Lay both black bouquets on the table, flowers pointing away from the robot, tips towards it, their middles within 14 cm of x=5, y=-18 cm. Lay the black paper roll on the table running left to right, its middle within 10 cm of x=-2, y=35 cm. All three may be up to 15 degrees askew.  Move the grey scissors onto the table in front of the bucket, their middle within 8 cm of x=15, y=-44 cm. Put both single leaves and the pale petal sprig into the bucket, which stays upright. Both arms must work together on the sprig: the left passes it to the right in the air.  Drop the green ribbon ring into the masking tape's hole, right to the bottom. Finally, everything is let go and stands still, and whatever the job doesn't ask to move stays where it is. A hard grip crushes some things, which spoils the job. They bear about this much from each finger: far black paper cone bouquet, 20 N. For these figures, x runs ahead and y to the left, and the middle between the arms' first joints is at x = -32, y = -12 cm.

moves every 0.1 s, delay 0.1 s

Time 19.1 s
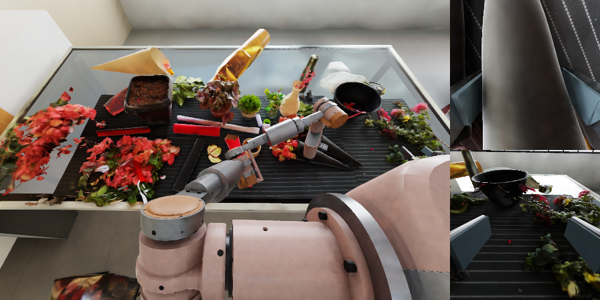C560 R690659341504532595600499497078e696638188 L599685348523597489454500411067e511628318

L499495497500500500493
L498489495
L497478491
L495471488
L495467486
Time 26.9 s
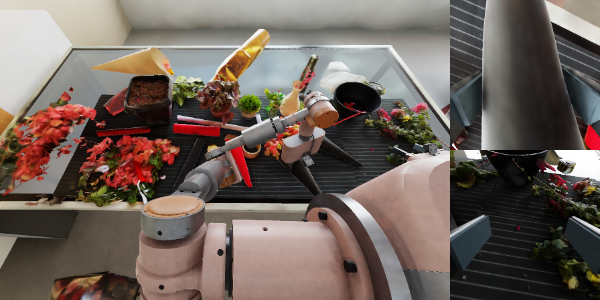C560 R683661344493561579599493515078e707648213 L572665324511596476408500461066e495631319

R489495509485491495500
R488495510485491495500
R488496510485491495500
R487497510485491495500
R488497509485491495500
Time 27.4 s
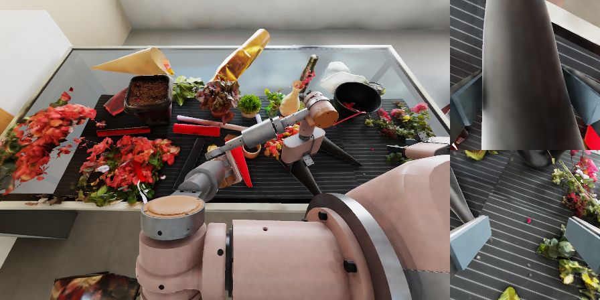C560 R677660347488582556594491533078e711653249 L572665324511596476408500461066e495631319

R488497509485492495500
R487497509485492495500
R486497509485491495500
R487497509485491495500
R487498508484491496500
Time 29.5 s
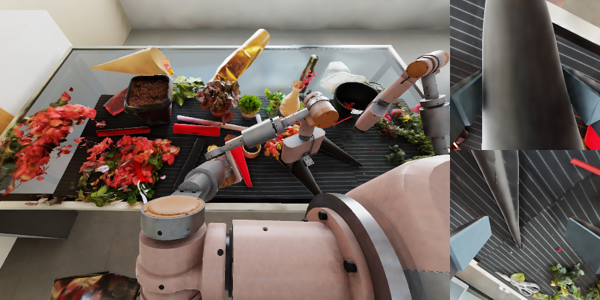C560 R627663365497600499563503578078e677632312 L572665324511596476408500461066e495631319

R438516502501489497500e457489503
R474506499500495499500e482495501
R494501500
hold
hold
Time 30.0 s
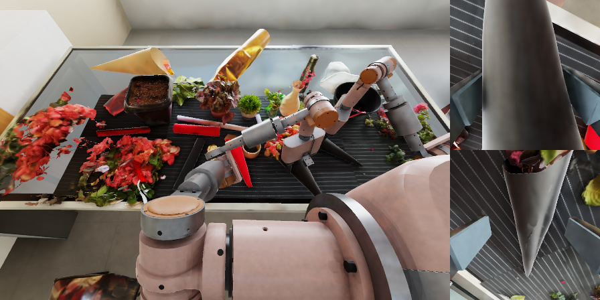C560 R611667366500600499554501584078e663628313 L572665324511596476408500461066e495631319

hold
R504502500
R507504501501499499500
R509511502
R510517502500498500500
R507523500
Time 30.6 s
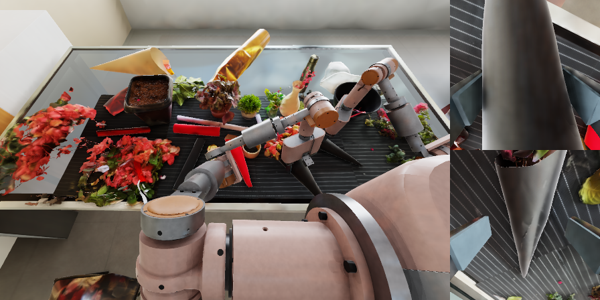C560 R615670367500600500552500585078e665630312 L572665324511596476408500461066e495631319

R503526499
R500526499
R500525499e507505496
R501520500e508503498
R502516500
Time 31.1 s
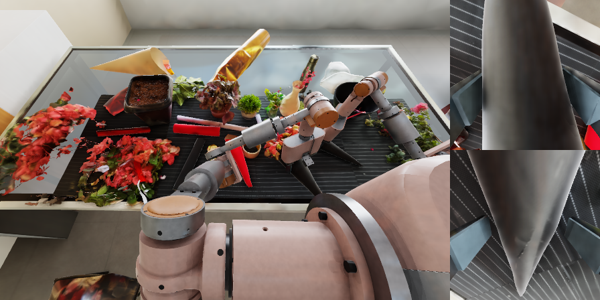C560 R615682367500600500552500586078e668633310 L572665324511596476408500461066e495631319

R501510500
R500506499
R500502500500500500495
R500501500500500500495
R500501500500500500495
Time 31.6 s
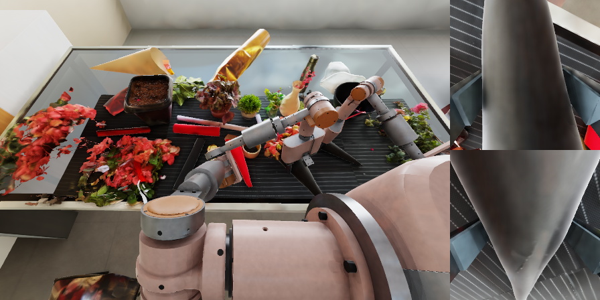C560 R615685367500600500552500585074e669634309 L572665324511596476408500461066e495631319

R500500500500500500495
R500500500500500500495
R500500500500500500495
R500500500500500500495
R500500500500500500495
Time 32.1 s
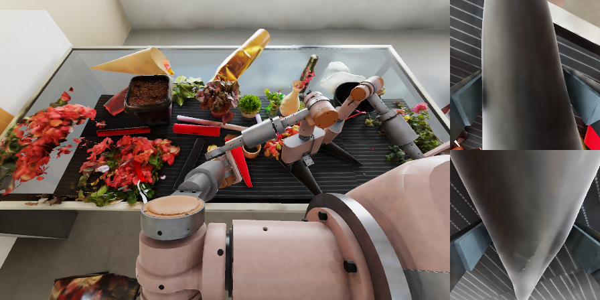C560 R615685367500600500552500585067e669634309 L572665324511596476408500461066e495631319

R500500500500500500495
R500500500500500500495
hold
R501496499500500500508
R502491497
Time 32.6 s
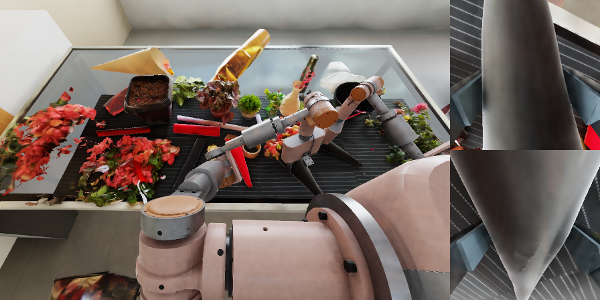C560 R615685367500600500552500585066e669634309 L572665324511596476408500461066e495631319

R505482496
R506474495
R506472494e509493508
R506471495e508492509
R505478497
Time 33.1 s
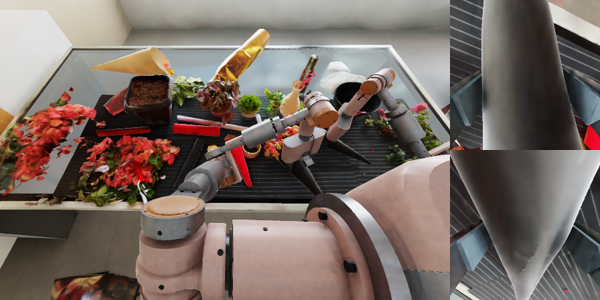C560 R618674363500600499552501586066e671633311 L572665324511596476408500461066e495631319

R503485497
R501492498
R500497500
hold
hold
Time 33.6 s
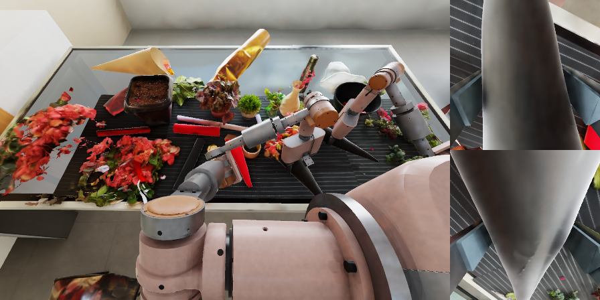C560 R619670362500600499552501586066e672632311 L572665324511596476408500461066e495631319

R501500496500504500500
R501501492500507500500
R502501485501512500500
R503503478500516500500
R503504475500517500500
R503504475500518500500
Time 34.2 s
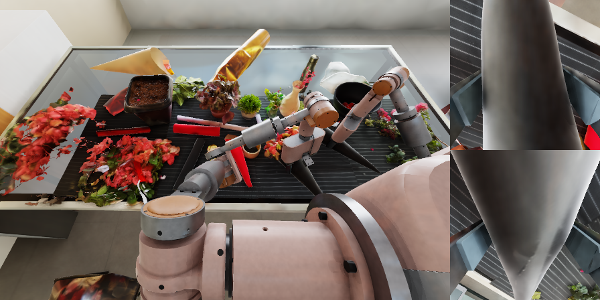C560 R620670355500600500571500570066e672636307 L572665324511596476408500461066e495631319

R503504475500518500500
R503504475500518500500e503513484
R503504475500518500500e504512484
R503504475500518500500
R504504474500518501500
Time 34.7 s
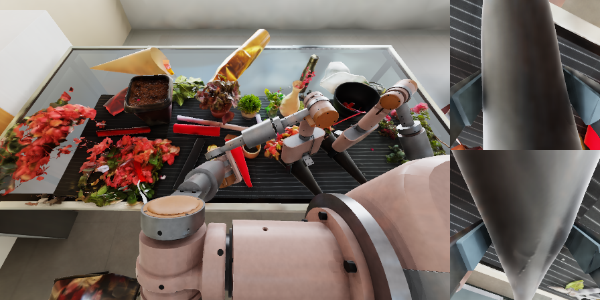C560 R622672342501600500591499542066e671643297 L572665324511596476408500461066e495631319

R504503474500518501500
R503504476500518500500
R502505477500517500500
R502509482500512500500e505508486
R501512488500507500500e509506490
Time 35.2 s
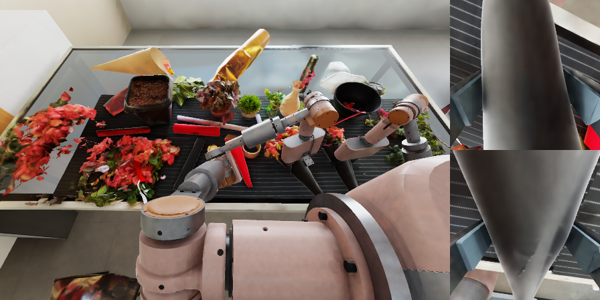C560 R623675330500600500599500512066e670649287 L572665324511596476408500461066e495631319

R502515495
R501517499
R500518500
R500518499
R500513499
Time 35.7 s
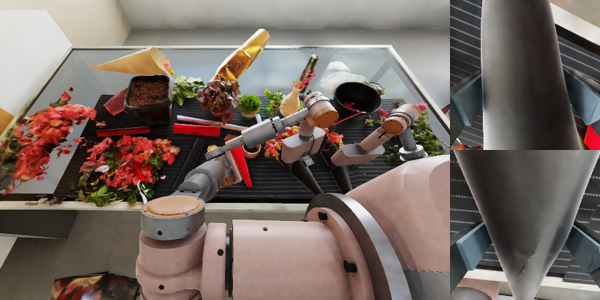C560 R623682330500600500600500510066e673652283 L572665324511596476408500461066e495631319

R501509499e508501500
R501505500499500500514e506499502
R501502500500500500512
hold
hold
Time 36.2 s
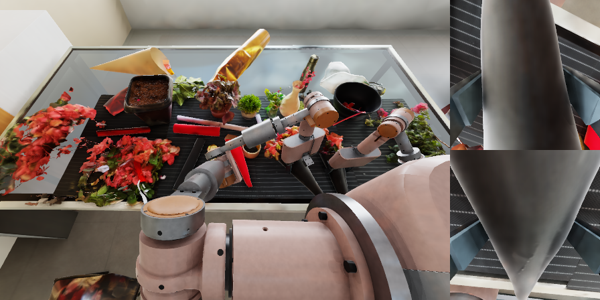C560 R623685329500600500600500510078e675652282 L572665324511596476408500461066e495631319

hold
hold
R500494500
R500487500
R500475500
R500466501500499500500
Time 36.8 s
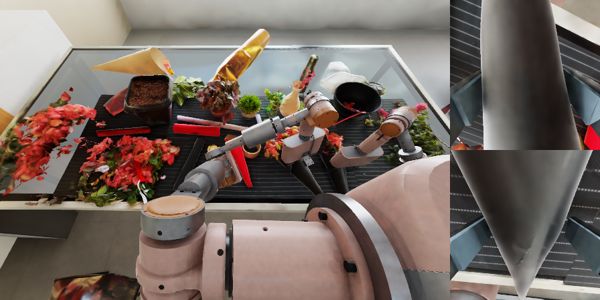C560 R624680328501600499600499509078e675651285 L572665324511596476408500461066e495631319

R505461499500496500495
R510460498500493501495
R512469498501493501495e508489520
R511478498501494500495e510491517
R507489499500497499495
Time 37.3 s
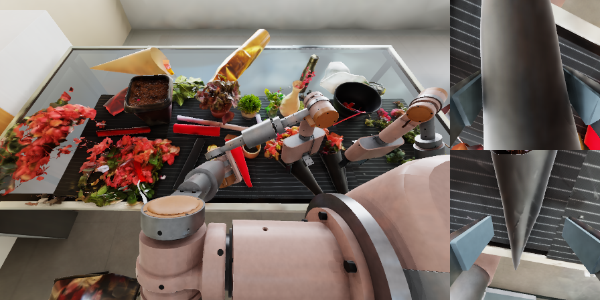C560 R627664327500600499598501518071e674647292 L572665324511596476408500461066e495631319

R502496501500499500495
R500500500500500500495
R500500500500500500495
R500500500500500500495
R500500500500500500495
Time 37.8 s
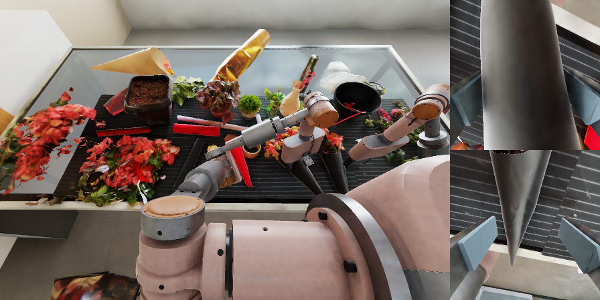C560 R628663327500600499598500520063e675646295 L572665324511596476408500461066e495631319

R500500500500500500495
R500500500500500500495
R500500500500500500495
R500500500500500500495
R499500500500500500495
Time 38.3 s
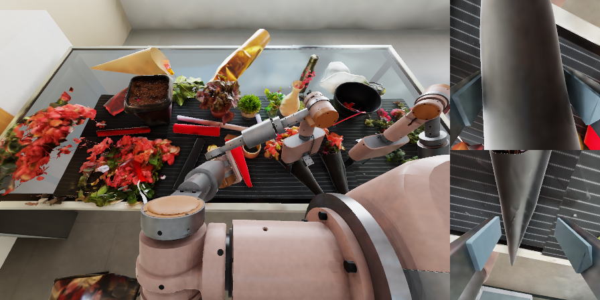C560 R628663327500600499598500520055e675646295 L572665324511596476408500461066e495631319

R500500500500500500495
hold
hold
hold
L502502502500503500490e502499501
L506506508500509500490e509496503
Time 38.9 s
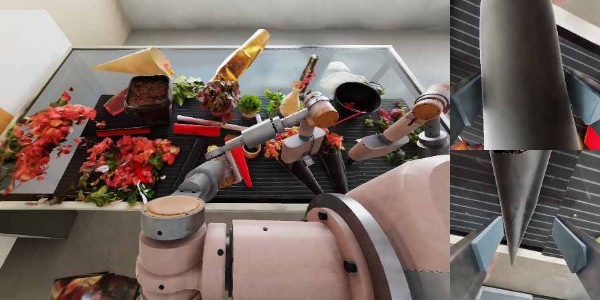C560 R628663327500600499598500520051e675646295 L572666324510596476407500462066e497630319

L511511514500515500490e517493504
L515513516500519500490e522491505
L514514516500519501490e523489505
L511511514500517501490e520490505
L508507509500511500490e514493503
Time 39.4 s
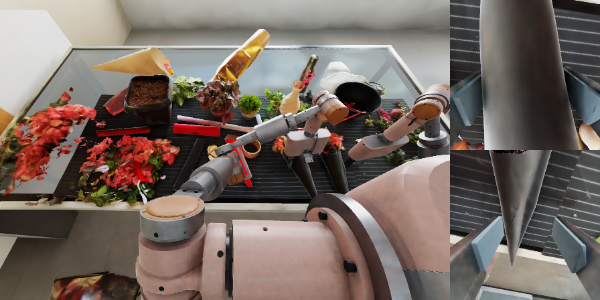C560 R628663327500600499598500520051e675646295 L578672331502596473400500494066e504627321

L504503504500504500490e506497501
hold
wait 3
L500502500
L500504500
L500508500
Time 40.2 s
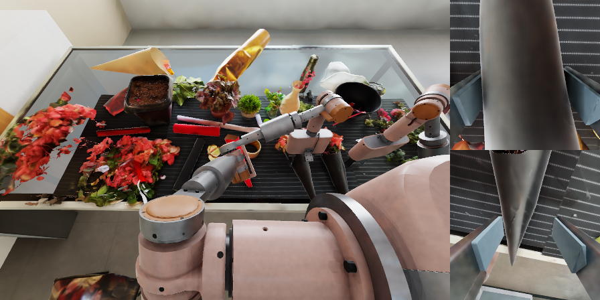C560 R628663327500600499598500520051e675646295 L579673332501596474400500497066e506626321

L500511500
L500512499e503509491
L499513500e504510490
L500513499
L500512499
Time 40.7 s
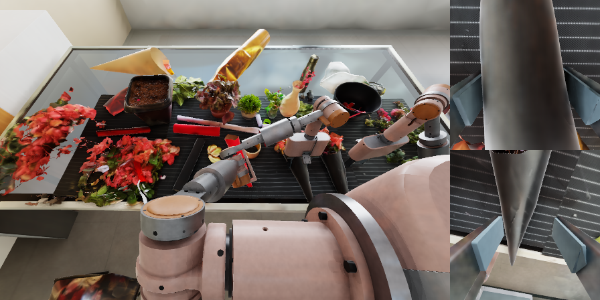C560 R628663327500600499598500520051e675646295 L579679332501597474400500498066e507629318

L500513500
L500513500
L500510499
L500507500e504507492
L499503500500500500514e504506493
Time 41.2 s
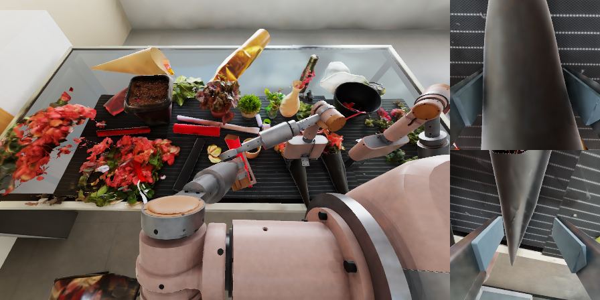C560 R628663327500600499598500520051e675646295 L579684332501597474400500498066e507630317

L500501499499499500514
L500500499500499500506
hold
hold
hold
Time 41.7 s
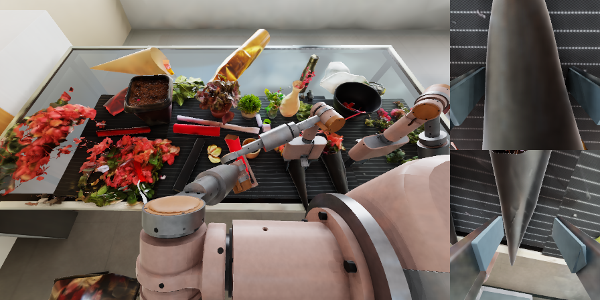C560 R628663327500600499598500520051e675646295 L579685332501597474400501498079e508632315

L500494500
L500487500
L500475501
L500465502
L499459509504501500493
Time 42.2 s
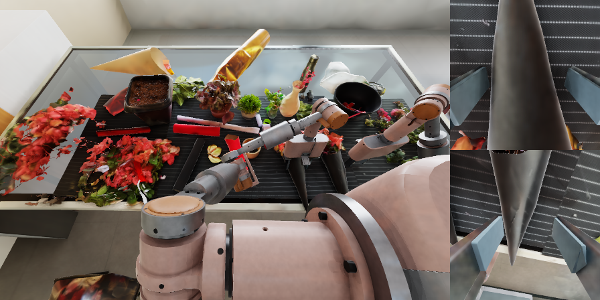C560 R628663327500600499598500520051e675646295 L578678332500596474400500497079e508630317

L497457515508501500493
L496456521512502500486
L494456525514502500486
L495466520512501500486
L497476514508501500486e494484513
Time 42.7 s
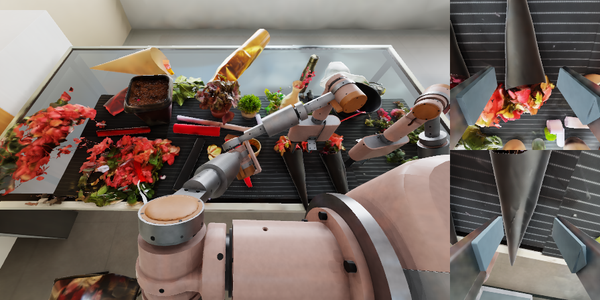C560 R628663327500600499598500520051e675646295 L577655342501600492400501500057e509622324

L499489507504500500488e495490508
L499496503501500500493
hold
hold
hold
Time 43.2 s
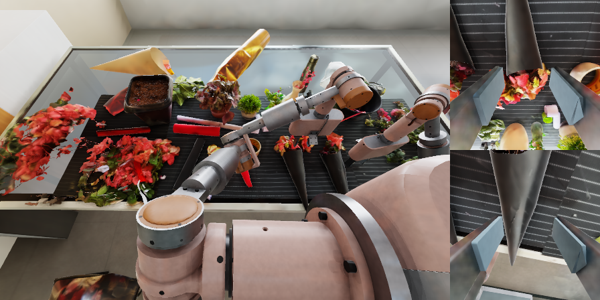C560 R628663327500600499598500520051e675646295 L576652343500600495400500500046e508618326

hold
L500504507502500499500e497501500
L500514524505498498500e492501501
L498526547509498498500e486501502
L491535567513498498500e481501503
L481539580516499500500e478501503
L471537584518500502500e477500503
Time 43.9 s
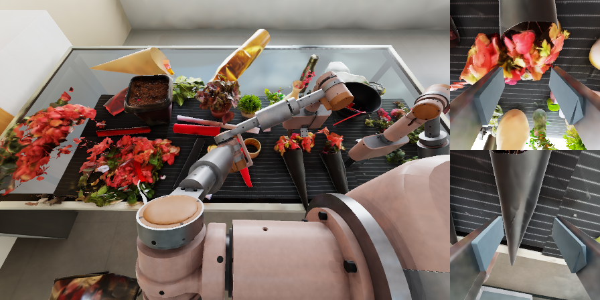C560 R628663327500600499598500520051e675646295 L576663365505599510400505499046e502619327

L466531578517502504500e479500502
L467522563514503505500e483500502
L477513539509502504500e489500501
L490505516504501502500e495500500
L498501504
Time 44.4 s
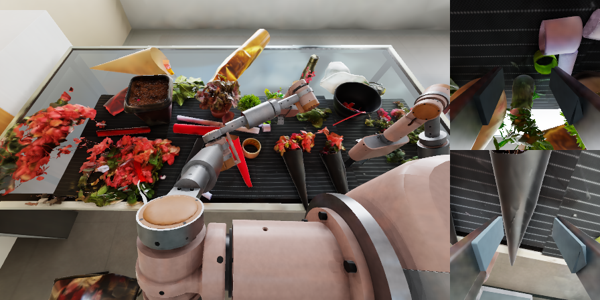C560 R628663327500600499598500520051e675646295 L563676396501594533400500502046e494619328

hold
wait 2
L500502501
L500504502
L500508505e508510492
L500511507e511512490
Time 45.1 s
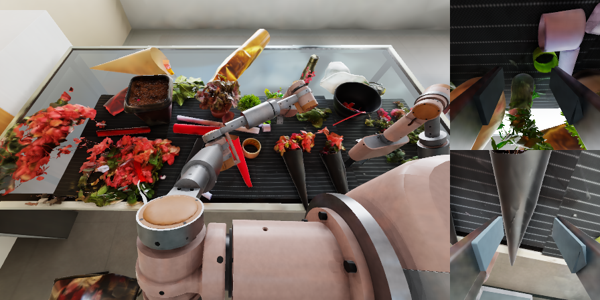C560 R628663327500600499598500520051e675646295 L563676398501594534400499504046e494620328

L500513505
L500513505
L499513504
L499513502
L500512501e506509493
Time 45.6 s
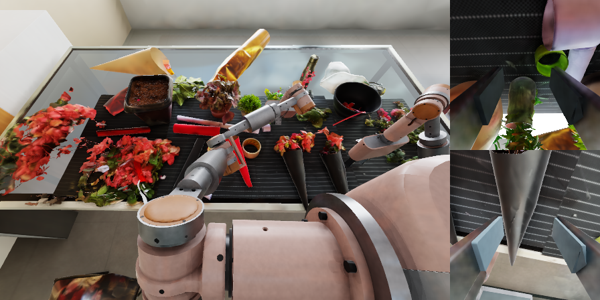C560 R628663327500600499598500520051e675646295 L563683400501594534400500503046e498623325

L500511501e507509492
L502509500
L503507499
L507504499
L509502500
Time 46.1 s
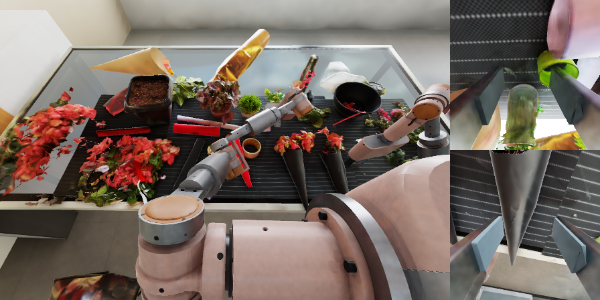C560 R628663327500600499598500520051e675646295 L564686401501594535400499503046e500624323

L511502500
L511502499
L510500499
L510499499
L507496500
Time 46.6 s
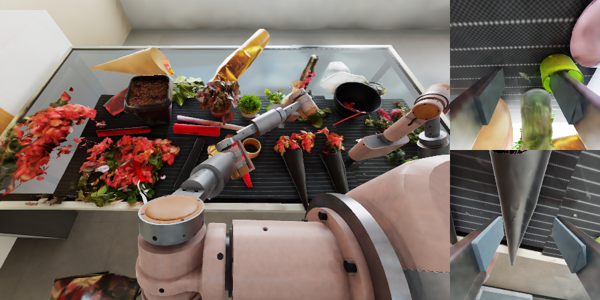C560 R628663327500600499598500520051e675646295 L569688399501594533400500504046e504624323

L504494500
L499490500
L497488500
L492487499
L487487497
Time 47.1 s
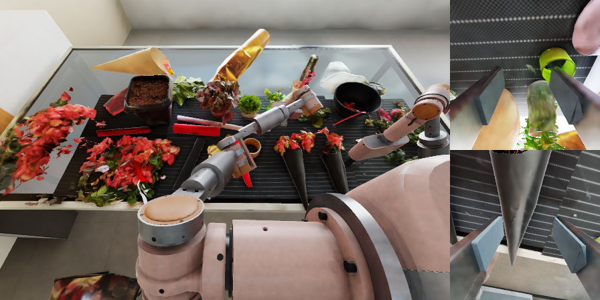C560 R628663327500600499598500520051e675646295 L570682399501594534400500504046e504623324

L484488496
L483489495
L486491496
L489494497
L495498499
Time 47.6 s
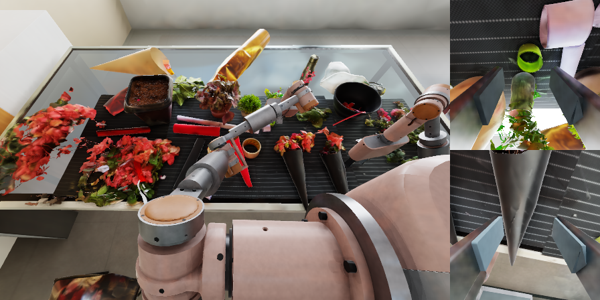C560 R628663327500600499598500520051e675646295 L563677398501594534400500504046e498624325

L498500500
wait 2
L500502500
L500504500
L499507500
L500510501499500499500
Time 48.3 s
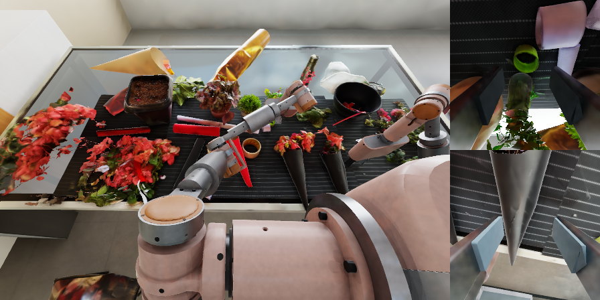C560 R628663327500600499598500520051e675646295 L562678398501594534400500503046e497624324

L500511502
L499512502
L500512502
L500512502
L499511502
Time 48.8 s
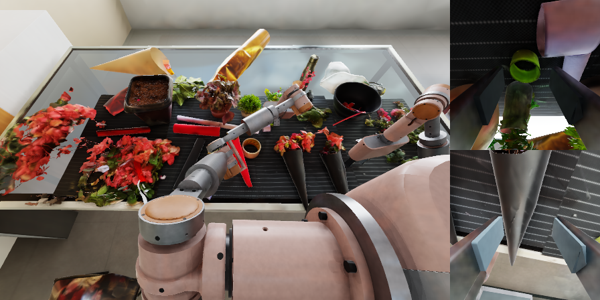C560 R628663327500600499598500520051e675646295 L562684399502594533400501503046e497625323

L500511502
L500510502
L500509502
L500506501
L500504501
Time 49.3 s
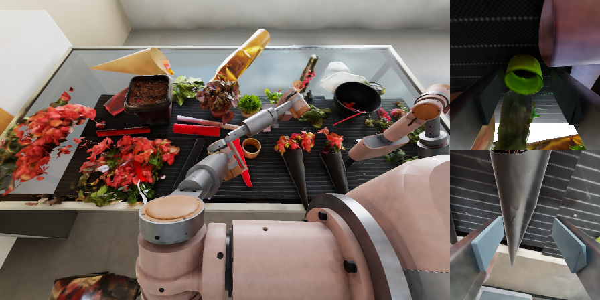C560 R628663327500600499598500520051e675646295 L562688400502594533400501503046e497626323

L500502500500500500495
L500501500500500500495e502504497
L500500500500500500494
L500500500500500500494
L500500500500500500494
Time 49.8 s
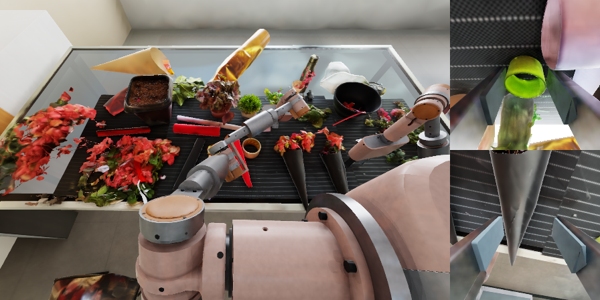C560 R628663327500600499598500520051e675646295 L562689400502594533400501503039e498626322

L500500500500500500494
L500500500500500500494
L500500500500500500494
L500500500500500500494
L500500500500500500495
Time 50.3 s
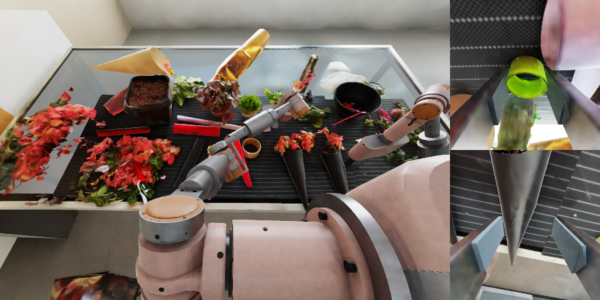C560 R628663327500600499598500520051e675646295 L562689400502594533400501503034e498626322

L500500500500500500507
L500496500
L500492500
L500482499
L500474497
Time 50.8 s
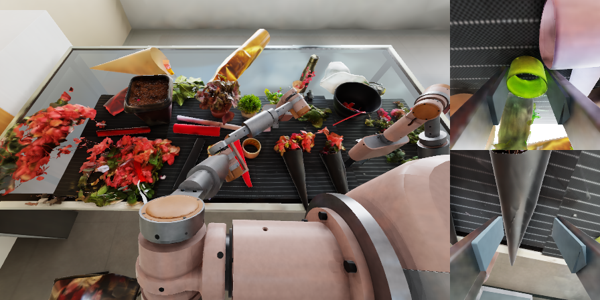C560 R628663327500600499598500520051e675646295 L562686399502594533400501503034e498626323

L501465495
L500460493
L500468495
L500477497
L500489498
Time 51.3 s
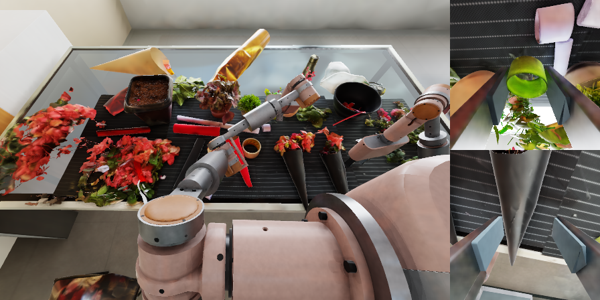C560 R628663327500600499598500520051e675646295 L562670397502594533400500504034e497623325

L500497499
hold
hold
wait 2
L498501496500498500500e501505496
L493502483501493501500e503516487
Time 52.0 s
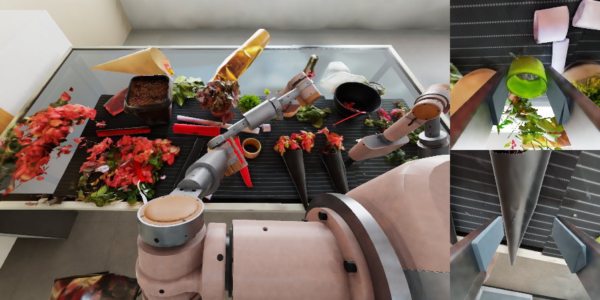C560 R628663327500600499598500520051e675646295 L562669397502594534400501503034e498626322

L484504467501486501500e506531473
L474504453501479500500e508541460
L463503444500473499500e509544451
L455502439500469499500e510542447
L453502439499468499500e510535448
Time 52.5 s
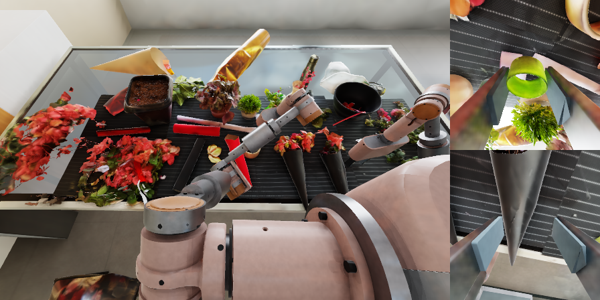C560 R628663327500600499598500520051e675646295 L544670374486594533408500462034e500640307

L459503446499473499500e508527456
L473502464499483499500e504516471
L489501484499493499500e502506487
L499500496
hold
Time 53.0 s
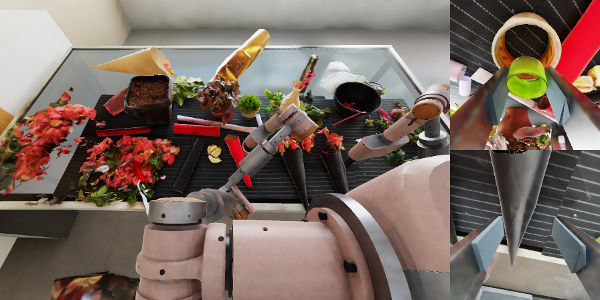C560 R628663327500600499598500520051e675646295 L532671359479594526421500439034e501649293

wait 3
L499502501
L499505501
L499509501e483499507
L499512501e479498509
L498513501
L499513500
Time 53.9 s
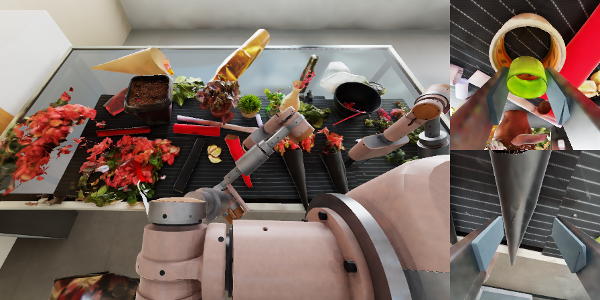C560 R628663327500600499598500520051e675646295 L532675360480594526421500438034e496649294

L500513500
L500513500e484498505
L500510500e483497508
L498507500
L499503500500500501514
